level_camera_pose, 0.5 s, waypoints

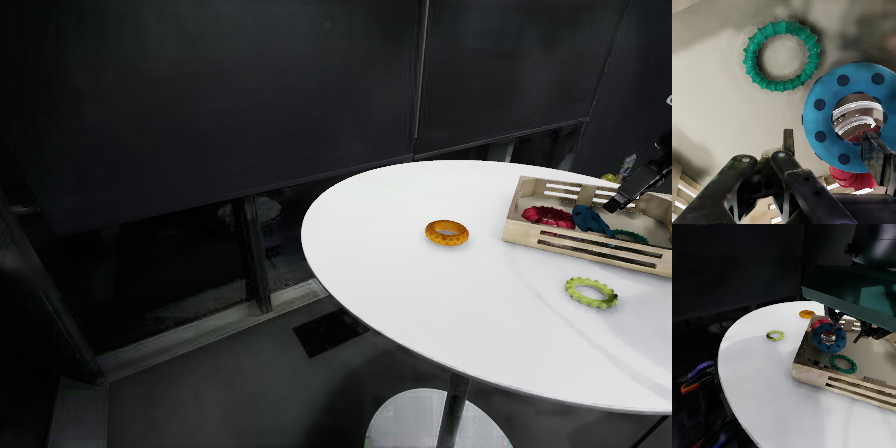R 530 283 568, -36 91 23, -80 -17 -58, 53. Camera 360, -2 47 88, 100 4 0
R632571392464591523420483442053

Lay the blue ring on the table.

R629581393458588524423479440053
